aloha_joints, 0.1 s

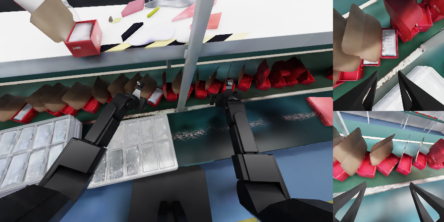R joints -6 9 0 -86 1 -1 34, 612 -287 136, 85 -13 -51, -5 -98 18, 99. L joints 13 -19 -21 88 23 -9 -56, 576 157 118, 54 -29 -79, -48 -88 -1, 46. Torso joints 40. Base. Camera 218 25 639, 50 0 -87, 0 -100 0
[0.228, -0.338, -0.372, 1.541, 0.394, -0.161, -0.977, 0.46, -0.109, 0.162, -0.008, -1.504, 0.018, -0.019, 0.599, 0.99, 0.040, 0.000, 0.000, 0.000]

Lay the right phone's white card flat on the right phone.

done
